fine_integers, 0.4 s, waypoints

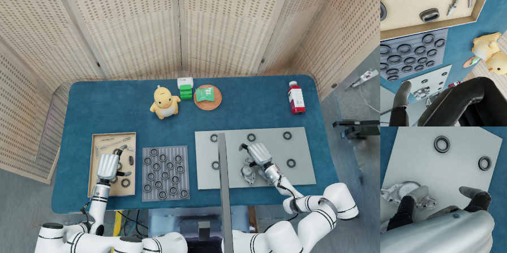R 372 -217 108, 11 41 -91, 93 28 24, 54, tips 24 92 124, 19 136 143, -2 80 88, -16 86 79, -35 85 78. L 360 317 178, 40 -61 -68, 90 12 42, 102, tips -9 63 143, -4 154 153, 10 74 84, 22 85 73, 39 88 65. Camera 58 49 1342, 36 -2 -93, -4 -100 0
37176,-21705,10840,-17018,-23860,-6061,5397,2382,9190,12368,1927,13613,14281,-209,8023,8826,-1588,8636,7889,-3503,8537,7763,35971,31659,17792,16728,16180,-1910,10200,-912,6323,14349,-401,15403,15309,1041,7355,8356,2167,8533,7301,3856,8793,6535

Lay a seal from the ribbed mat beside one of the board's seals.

38930,-6274,5870,-16369,-22298,-4185,5134,2382,9189,12369,1927,13614,14281,-209,8023,8826,-1588,8636,7889,-3503,8537,7763,35971,31659,17792,16728,16180,-1910,10200,-912,6323,14349,-401,15403,15309,1041,7355,8356,2167,8533,7301,3857,8793,6535
